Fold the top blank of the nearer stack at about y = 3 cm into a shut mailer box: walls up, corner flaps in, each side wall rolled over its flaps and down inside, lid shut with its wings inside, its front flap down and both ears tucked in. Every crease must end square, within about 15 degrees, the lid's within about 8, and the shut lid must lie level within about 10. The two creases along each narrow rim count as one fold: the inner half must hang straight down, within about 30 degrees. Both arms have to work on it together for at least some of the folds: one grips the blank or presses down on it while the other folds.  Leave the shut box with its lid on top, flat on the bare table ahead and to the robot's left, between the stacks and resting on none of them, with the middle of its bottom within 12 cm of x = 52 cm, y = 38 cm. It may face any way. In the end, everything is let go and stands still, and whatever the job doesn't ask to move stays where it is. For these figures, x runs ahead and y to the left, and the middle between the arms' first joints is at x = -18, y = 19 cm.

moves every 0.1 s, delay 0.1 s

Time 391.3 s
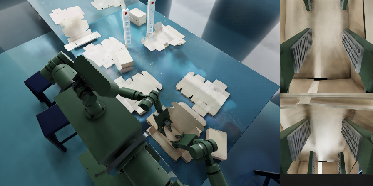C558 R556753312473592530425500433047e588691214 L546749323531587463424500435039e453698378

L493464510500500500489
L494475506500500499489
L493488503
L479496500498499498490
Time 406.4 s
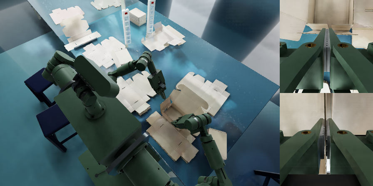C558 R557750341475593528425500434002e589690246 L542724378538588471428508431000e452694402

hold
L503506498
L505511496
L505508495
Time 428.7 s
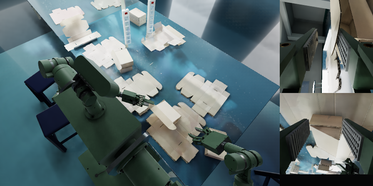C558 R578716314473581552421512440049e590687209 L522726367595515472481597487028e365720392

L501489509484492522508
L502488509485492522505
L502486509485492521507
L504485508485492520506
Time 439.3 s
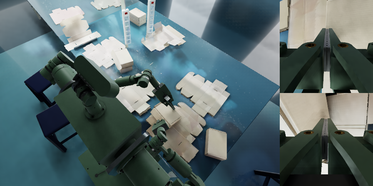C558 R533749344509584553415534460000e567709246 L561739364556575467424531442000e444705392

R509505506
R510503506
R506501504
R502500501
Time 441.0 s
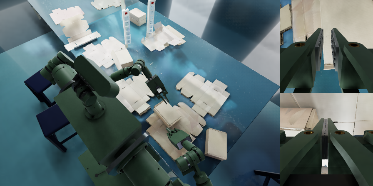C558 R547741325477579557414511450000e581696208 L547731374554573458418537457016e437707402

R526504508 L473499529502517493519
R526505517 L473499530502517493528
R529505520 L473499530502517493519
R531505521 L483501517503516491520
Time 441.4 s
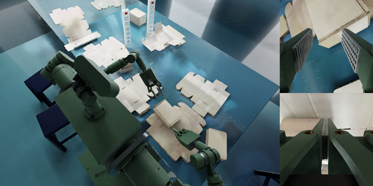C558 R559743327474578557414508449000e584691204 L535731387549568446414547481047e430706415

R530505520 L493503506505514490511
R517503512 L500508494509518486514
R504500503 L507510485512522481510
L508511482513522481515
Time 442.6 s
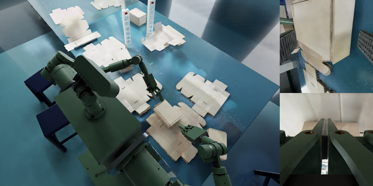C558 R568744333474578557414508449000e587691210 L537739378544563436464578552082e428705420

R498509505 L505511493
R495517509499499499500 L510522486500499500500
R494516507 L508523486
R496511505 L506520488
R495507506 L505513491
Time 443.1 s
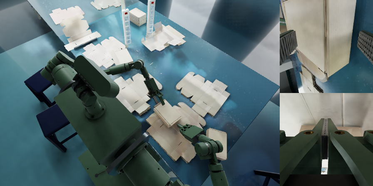C558 R567750336474578556415509449000e586693213 L540747374544563436464578551082e429706416

R493505509 L504508493
R496502505 L504503493
L505500493
L504494495497499498500
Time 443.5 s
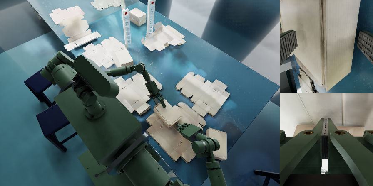C558 R565752338474579556415509448000e585695215 L542750370544563436464578551082e430707414

L501489498495499496500
L500487500494500496500
L500484500493500495500e493501506
L500481500492500493494e491502505
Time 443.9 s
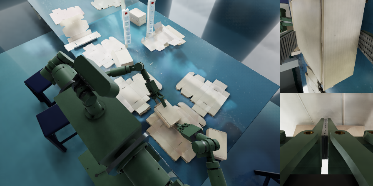C558 R565752338474579556415508448000e585694215 L543744369548555432468584545082e429708414

L500480500490500493494
L501480499489500493486
L502480498489500492491
L500492501494500495483
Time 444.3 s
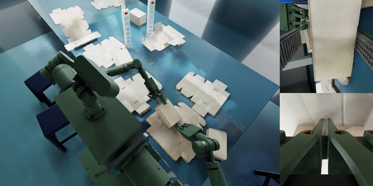C558 R565752338474579556415508449000e585694215 L543735369553538424478592531070e426709414

L497503504499500499489
L498502503500500500492
hold
hold
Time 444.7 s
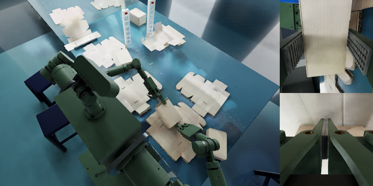C558 R565752338474579556415508449000e585694215 L543735370554534423480594528054e425710414

hold
L499501500500500500495
L499501500501500500495
L500501500501500500495
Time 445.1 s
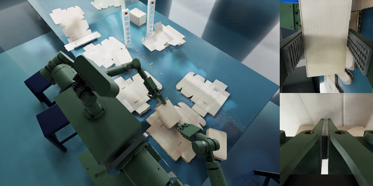C558 R565752338474579556415508449000e585694215 L543735370554534423480594528053e425710414

L500500500500500500507
hold
hold
hold
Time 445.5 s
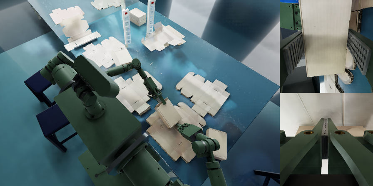C558 R565752338474579556415508449000e585694215 L543735370554535423480594528053e424710414

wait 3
R502498494500498500500
R504496487501497500500
R502496488
R497497489500499500500
R493497493
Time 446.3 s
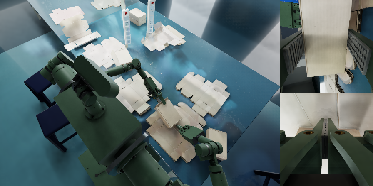C558 R565750334472578556416509446000e585693211 L543735370554535423480594528053e424710414

R492497496
R493498500
R495499504
R495499506
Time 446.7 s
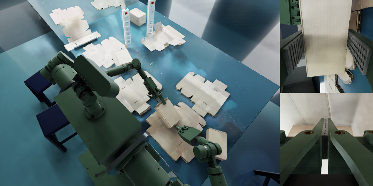C558 R562749333472578556416509446000e585693210 L543735370554535423480594528053e424710414

R495499506
R497499503
hold
R504501495
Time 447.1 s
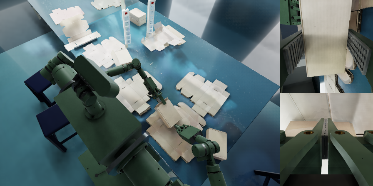C558 R561748335472578556416509446000e585694212 L543735370554535423480594528053e424710414

R507503491
R506499492500500499515
R504494493500500500515
R503492494500500500529
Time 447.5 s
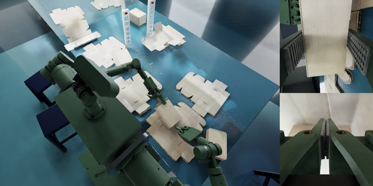C558 R563748332472578556416509446006e585692209 L543735370554535423480594528053e424710414

R503492495500499500519
R503492495500499500527
R504492495500500499518
R503492494500500500526
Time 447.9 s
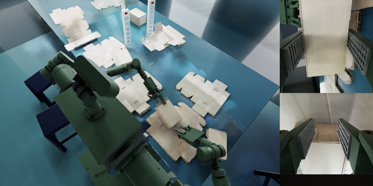C558 R564745329472578556417509445038e586691207 L543735370554535423480594528053e424710414

R503492494500500500517
R502496497500500500511
hold
hold
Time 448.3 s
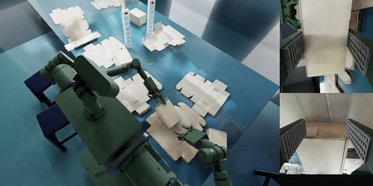C558 R565742328472578556417509445058e586689205 L543735370554535423480594528053e425710414

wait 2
R503487488 L501489504
R506475475 L502478508
R508472471 L502474510
R508472472 L502475510
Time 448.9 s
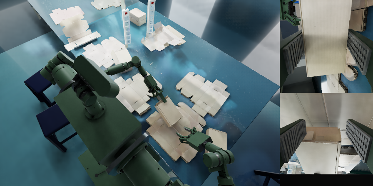C558 R566735321471578556417508445058e587685200 L543729372554535423480594528053e425709416

R508471472 L504483524500495500500
R508472472 L505492538500490500500
R508473472 L504497544500488500500
R508472472 L504500549500486500500
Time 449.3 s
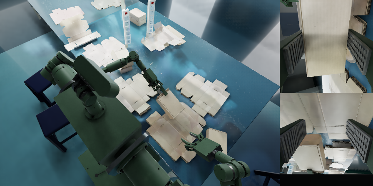C558 R569723308471578556417508445058e586678190 L545723384561535429477594526053e423708419

R505485485 L503502549500486500500
R502497496 L503501549500487500500
L504501550500487500500
L504501551500486500500
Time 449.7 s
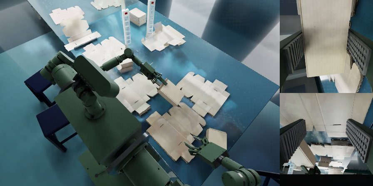C558 R571717302472578556417509446058e585673184 L547723406575534443473594521053e417709421

L503501550500486500500
L503501549500486500500
L504501551500486500500
L504501550500487500500
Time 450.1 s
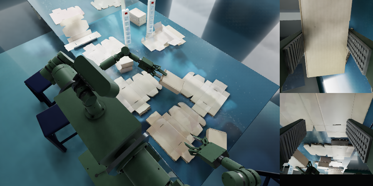C558 R571717302472578556417509445058e585673184 L549723428585534461469594515053e414710422

L504500550499486500500
L503500549499486500500
L503501550500486500500
L504500551500487500500
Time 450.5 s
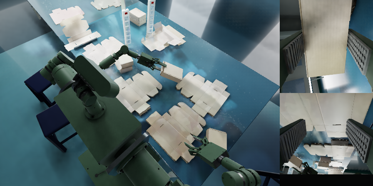C558 R571717302472578556417509445058e585673184 L551724451592534480467594507053e414709422

L503503543500489500500
L503507536500490500500
L502517518500495500500
L501525504
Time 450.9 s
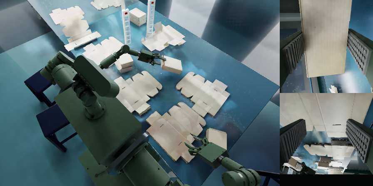C558 R571717302472578556417509445058e585673184 L553726468594534494466594502053e415708423

L500525500
L500523500
L500517500
L499513499
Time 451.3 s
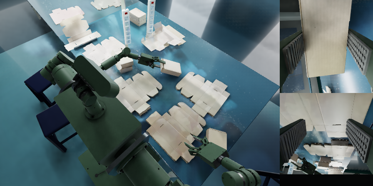C558 R571717302472578556417509445058e585673184 L553736468594534495466594502053e416709422

L499511500500500503500
L499511500500500506500
L498511500500500506500
L498511500500500506500e499497506
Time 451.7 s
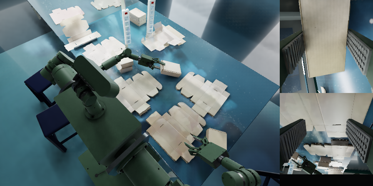C558 R571717302472578556417509445058e585673184 L552741468592539495461592502054e416708422

L499507500500500504500
L499502500500500501507
L500501499
L500500499
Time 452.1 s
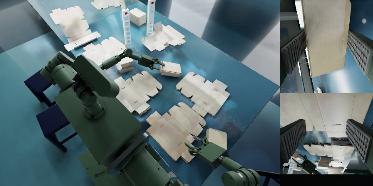C558 R571717302472578556417509445058e585673184 L552743468590543495457590502055e416708423

hold
hold
hold
L502499500500500500514
L505497500500500500508
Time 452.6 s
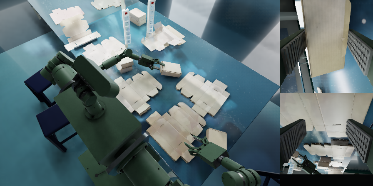C558 R571717302472578556417509445058e585673184 L552743468590543495457590502056e416708424

L507499500500500503521
L508503500500500506516
L507508500501500509519
L505512500501500512511
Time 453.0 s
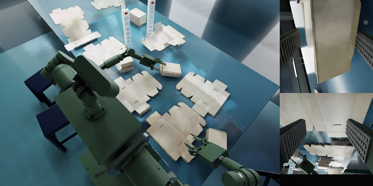C558 R571717302472578556417509445058e585673184 L555745468587549495451587502076e420705425

L502511500501500510506
L499508501501500508500
L495505500500500505500
L493499501
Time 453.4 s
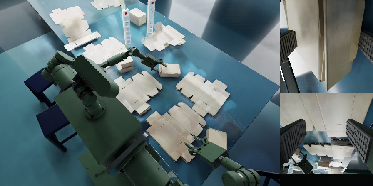C558 R571717302472578556417509445058e585673184 L555750468579561496439579503082e424701427

L488496501
L484492501
L481485502501500507500
L479478502501500514500
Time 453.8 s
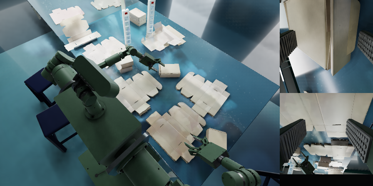C558 R571717302472578556417509445058e585673184 L548747468577564496436577503082e421703428

L491483502501500507500
L500493502
hold
hold
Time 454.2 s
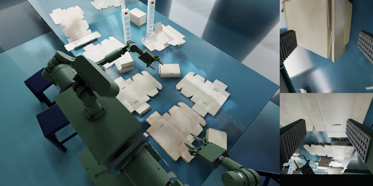C558 R571717302472578556417509445058e585673184 L545742468571571496429571503082e424698431

hold
L503500499500500511494
L505500498501499521494
L509495499502499523487
L508496498501499523491
L508493498501498521489
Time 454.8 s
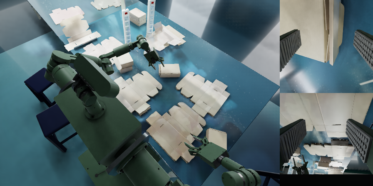C558 R571717302472578556417509445058e585673184 L546744467546589498411546503071e440681434

L506493497503498517494
L503492498503499508495
L501494500e511471492
Le506482496
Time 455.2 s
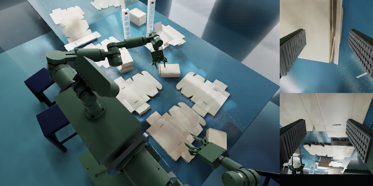C558 R571717302472578556417509445058e585673184 L547743467528596502404528501061e458654427

L503499495e500486506
Le498488509
Le498488509
Le498487508
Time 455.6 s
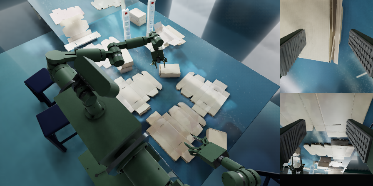C558 R571717302472578556417509445058e585673184 L547743467528596501404528501061e460653425

Le498487508
Le498488509
Le498488509
L501505500499500494489
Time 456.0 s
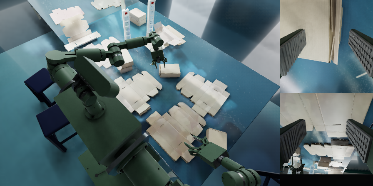C558 R571717302472578556417509445058e585673184 L547743467528596501404528501061e459655425

L502510500498500488489
L498517501498499491490e481553498
L499515500
L501506500
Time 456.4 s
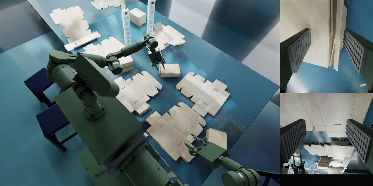C558 R571717302472578556417509445058e585673184 L548746466539592499408539501048e454673424

hold
hold
hold
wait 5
L500503500
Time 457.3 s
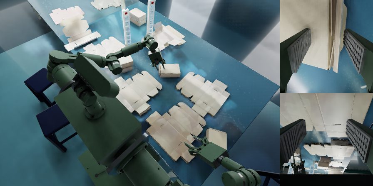C558 R571717302472578556417509445058e585673184 L549747467539592499408539501048e453673424

L500504500
L500502500
hold
hold
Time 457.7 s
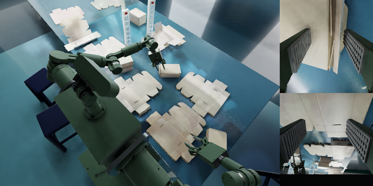C558 R571717302472578556417509445058e585673184 L549748467539592500408539501048e453674424

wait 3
L499500500
hold
L501500499500500497500
L502500500500500493500
L501501500500500493492
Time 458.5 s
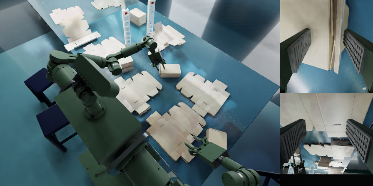C558 R571717302472578556417509445058e585673184 L549747467542591500409542501048e452677423

L501502500500500494492
L501502500500500494491
L500501499500500494500
L500501499
